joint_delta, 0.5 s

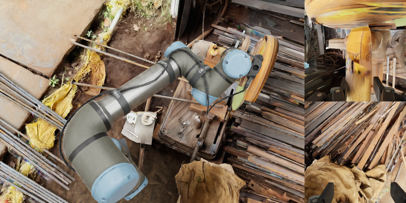R joints -73 -55 -112 -78 83 14, 375 -276 598, 47 0 -88, 2 -100 1, 88. L joints -70 -87 -101 -48 108 68, 575 373 568, 41 44 -80, -55 -58 -60, 44. Camera 112 -20 1420, 12 35 -93, 94 -34 0

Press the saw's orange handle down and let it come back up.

L449556349642553478499
